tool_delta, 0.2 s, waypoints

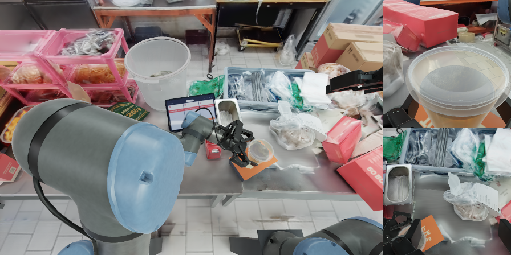R 377 321 302, 1 87 50, 100 0 -1, 88. L 251 632 260, 89 34 -31, -33 0 -94, 88. Camera 744, -1 85 52, 100 2 0

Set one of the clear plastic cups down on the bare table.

L500499503500500500500
